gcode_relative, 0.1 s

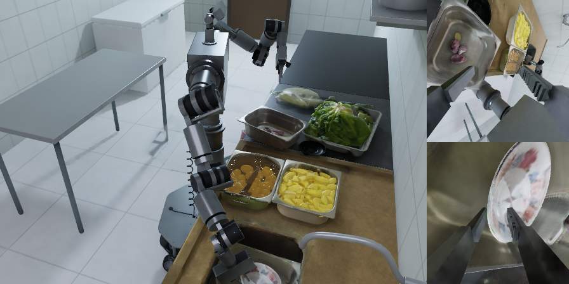R 239 -800 -78, 37 16 -91, 84 36 41, 26. L 385 161 368, 1 -67 -74, 2 -74 67, 60. Base. Camera 205 -1727 1222, -8 82 -56, 100 10 0

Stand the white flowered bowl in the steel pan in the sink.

T1 G91 G1 X-1.1 Y0.7 Z-0.8 A0.2 B0.1 C0.0 S49.6
T2 G91 G1 X0.0 Y0.0 Z0.0 A0.0 B0.0 C0.0 S60.2
